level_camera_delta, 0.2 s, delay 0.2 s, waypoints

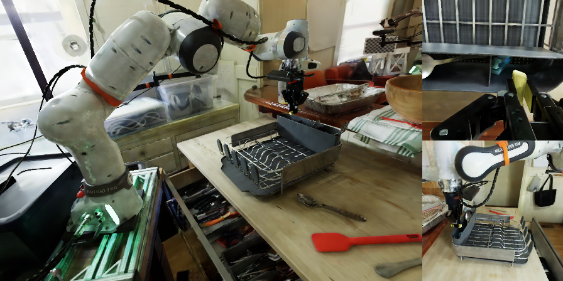R 327 316 878, 0 100 -1, -42 1 91, 14. Camera 503, -5 43 90, 99 12 0

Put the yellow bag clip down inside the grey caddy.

R494505501501500500486
